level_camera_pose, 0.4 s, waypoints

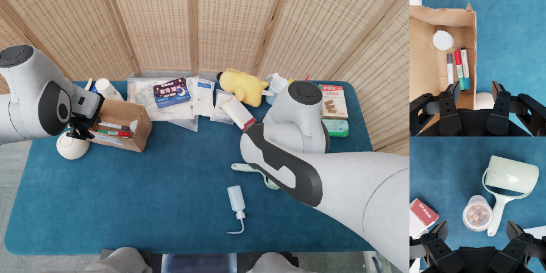R 211 710 251, 0 100 0, 2 0 -100, 85. L -351 656 290, 0 100 0, -20 0 -98, 47. Camera 855, 1 93 37, 100 -2 0
R553677313500600500502500400085 L412664323500600500480500402047

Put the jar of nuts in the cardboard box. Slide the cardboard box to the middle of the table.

R553692313500600500502500400085 L413679323500600500480500402048
